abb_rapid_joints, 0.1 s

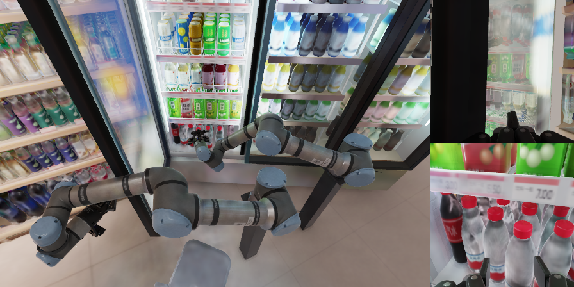R joints 138 -12 59 -184 -142 36, 637 350 128, 89 -19 -42, -21 -98 0, 50. L joints 164 -20 28 -18 -146 -13, 263 858 341, 64 -76 -11, 76 65 -5, 0. Camera -378 680 1166, 63 -29 -72, -42 -91 0
T_ROB_R: MoveAbsJ [138.3,-11.5,58.7,-183.6,-142.2,36.1], vmax, fine, tool0;
T_ROB_R: g_MoveTo 50.2;
T_ROB_L: MoveAbsJ [164.4,-20.4,27.9,-18.5,-145.6,-12.5], vmax, fine, tool0;
T_ROB_L: g_MoveTo 0.0;

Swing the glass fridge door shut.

T_ROB_R: MoveAbsJ [138.3,-13.1,62.0,-183.4,-141.8,36.7], vmax, fine, tool0;
T_ROB_R: g_MoveTo 50.0;
T_ROB_L: MoveAbsJ [164.5,-21.6,29.9,-19.1,-145.7,-12.3], vmax, fine, tool0;
